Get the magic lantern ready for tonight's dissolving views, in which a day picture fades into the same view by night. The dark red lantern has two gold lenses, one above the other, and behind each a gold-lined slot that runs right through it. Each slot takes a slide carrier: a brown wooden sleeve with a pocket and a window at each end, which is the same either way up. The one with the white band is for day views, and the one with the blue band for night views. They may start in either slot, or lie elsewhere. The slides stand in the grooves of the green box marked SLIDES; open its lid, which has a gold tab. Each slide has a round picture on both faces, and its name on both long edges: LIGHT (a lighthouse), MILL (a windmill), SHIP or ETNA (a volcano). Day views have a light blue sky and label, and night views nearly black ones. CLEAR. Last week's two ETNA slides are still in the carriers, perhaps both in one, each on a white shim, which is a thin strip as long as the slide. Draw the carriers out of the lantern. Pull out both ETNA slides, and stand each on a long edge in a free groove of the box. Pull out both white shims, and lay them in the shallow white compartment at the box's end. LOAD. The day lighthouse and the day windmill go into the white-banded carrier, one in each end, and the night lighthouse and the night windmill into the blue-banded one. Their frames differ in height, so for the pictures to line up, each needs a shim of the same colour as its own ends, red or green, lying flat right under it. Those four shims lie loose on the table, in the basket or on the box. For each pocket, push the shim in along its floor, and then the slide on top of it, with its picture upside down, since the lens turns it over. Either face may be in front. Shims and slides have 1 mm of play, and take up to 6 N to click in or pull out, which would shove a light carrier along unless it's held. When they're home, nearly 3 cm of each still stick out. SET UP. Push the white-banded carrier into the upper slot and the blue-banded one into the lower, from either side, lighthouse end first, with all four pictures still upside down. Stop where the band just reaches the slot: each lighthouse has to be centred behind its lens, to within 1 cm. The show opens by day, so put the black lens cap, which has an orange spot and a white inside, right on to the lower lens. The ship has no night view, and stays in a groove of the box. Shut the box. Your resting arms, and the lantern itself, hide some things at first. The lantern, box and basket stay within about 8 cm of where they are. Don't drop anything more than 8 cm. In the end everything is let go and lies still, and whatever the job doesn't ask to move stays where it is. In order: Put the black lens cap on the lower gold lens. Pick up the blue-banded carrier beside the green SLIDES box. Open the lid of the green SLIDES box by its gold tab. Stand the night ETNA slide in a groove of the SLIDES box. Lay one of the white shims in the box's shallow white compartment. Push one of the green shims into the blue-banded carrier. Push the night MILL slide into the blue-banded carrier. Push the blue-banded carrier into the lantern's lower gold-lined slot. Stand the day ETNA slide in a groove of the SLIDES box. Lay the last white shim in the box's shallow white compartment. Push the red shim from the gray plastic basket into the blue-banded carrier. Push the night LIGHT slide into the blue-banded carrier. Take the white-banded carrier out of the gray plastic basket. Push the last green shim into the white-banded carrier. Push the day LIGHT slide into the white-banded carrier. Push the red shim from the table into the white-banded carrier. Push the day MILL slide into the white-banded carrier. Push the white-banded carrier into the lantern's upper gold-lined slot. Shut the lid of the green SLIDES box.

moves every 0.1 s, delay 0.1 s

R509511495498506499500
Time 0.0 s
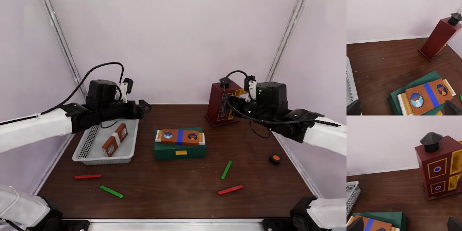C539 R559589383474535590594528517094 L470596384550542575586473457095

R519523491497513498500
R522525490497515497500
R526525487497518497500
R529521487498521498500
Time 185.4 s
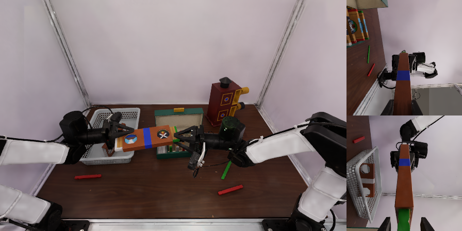C539 R504606351401499510500400491033 L466604357599502514503400491021

R534503499478497496500 L502499494508502501490
R522504495474497495500 L505499493516501503490
R512508491470496495506 L506499493522500504490
R509511491467495494506 L507500492525500505490
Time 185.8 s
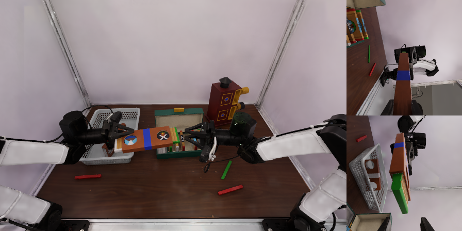C539 R512605353401503511498400508035 L467603355599502512505402480021

R509509492467495494506 L507502494526499505490
R509505493467496494500 L506505496527497505490
R510499495468496495500 L507506497527497506490
R509496495469497496500 L507506496528496506490
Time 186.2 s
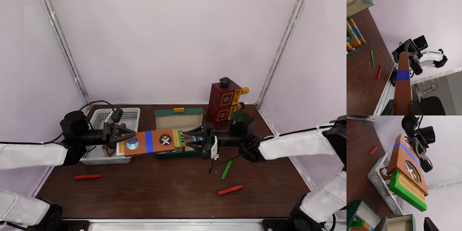C539 R513608352401511508493407536040 L470603352599503511508411456021

R509497494468496496500 L506507496527496506490
R509499493468496496500 L506507496527496506490
R509499493467496496507 L505509496527496506490
R510497493468496496507 L505511496527496506490
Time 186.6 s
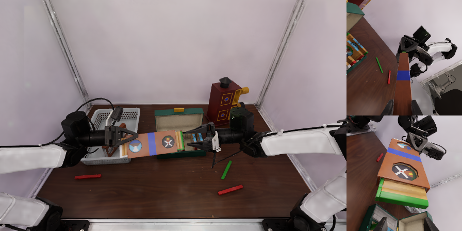C539 R514608353401516505490420559043 L472602350599504512511426434021

R510496493468496496506 L505511495527497506490
R510495492468496497500 L505511495527497506490
R510495491468496497500 L505510495527497506490
R510496491468496497500 L505510494527496506490
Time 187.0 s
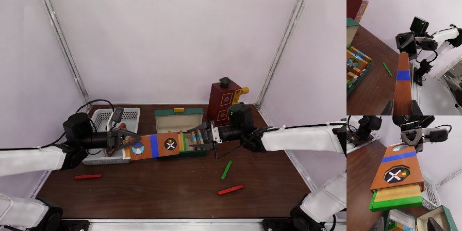C539 R515609353402520500487439578048 L474603348599505514514447417021

R510495491468496497505 L505510494527496506490
R510495492468496497505 L505510495527496506490
R510497492467495496505 L505510496527496506490
R509498492466495496500 L504510496528496506490
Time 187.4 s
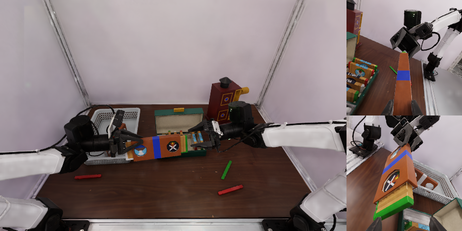C539 R517608353403522495486461591054 L477604346599505515516470406021

R507499493466496496500 L504510496528496506490
R506502494465497496500 L504508495528496506490
R501503493472497497500 L502507498521497504490
R498501492479497498500 L500506500513497503490
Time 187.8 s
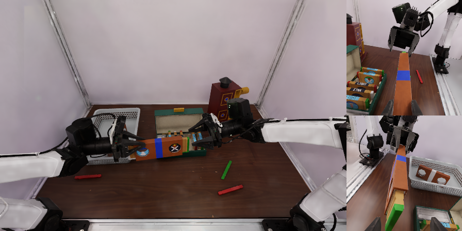C539 R517608353403523489486486598055 L479605344598506517517495402021

R496499491486496499500 L498507502507497502490
R495497492490496500500 L498507502504497501490
R493497491493495501500 L498506501502497501490
R492498490493495501500 L498506501
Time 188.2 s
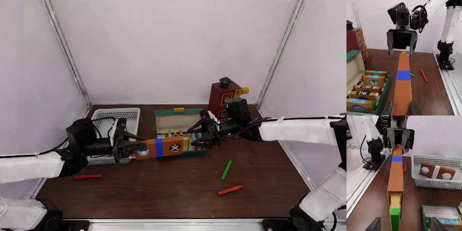C539 R515608353403523488486495599055 L478605344598506518518501402021

R493498491495495501500 L499504500
R496496493496496501500
R498494494498497502500
R500495495498497502500 L500497500
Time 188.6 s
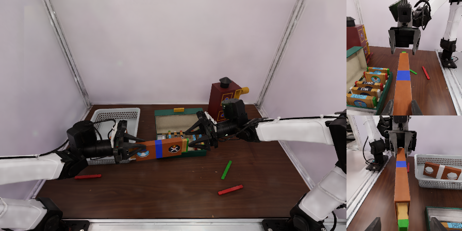C539 R514609352404523486485498599055 L478607345598508520520501402021

R500496495498497501500 L500497500
R500497494498497501500 L500497500
R500497494498497501500 L500498500
R500497494498497501500
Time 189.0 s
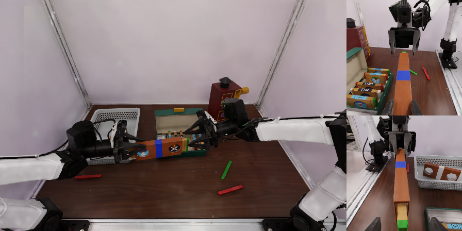C539 R513608352404523486485498599055 L478607345598507521520501402021

R501497495498497501500
R501498496
R501498497
hold
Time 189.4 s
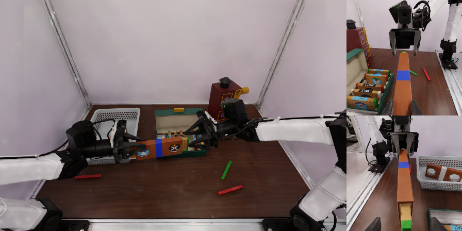C539 R513608351404522483483499598055 L478606345598506521520502402021

hold
hold
hold
hold
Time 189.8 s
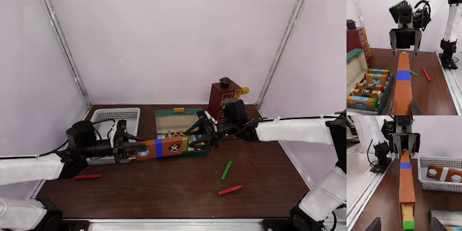C539 R513607351404521482482499598055 L478606345598506521520502402021

R490499501500502500500
R480498502501502501500
R480498502
R478500504502503501500
R480502506501504500500
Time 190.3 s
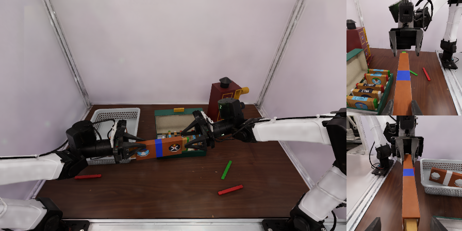C539 R509606349404520480480500598055 L478606345598506521520502402021

R480502506502504500500
R484502506502504500500
R487503505502504500500
R489503505502504500500
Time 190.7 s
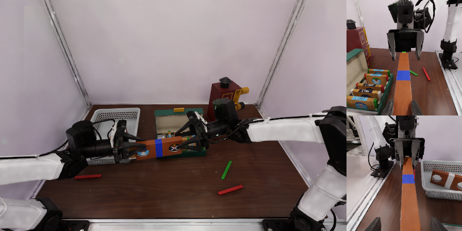C539 R504606348404520480480500598055 L478606345598506521520502402021

R488503504502503500500
R487503504502503500500
R487503504502503500500
R488503504502503501500
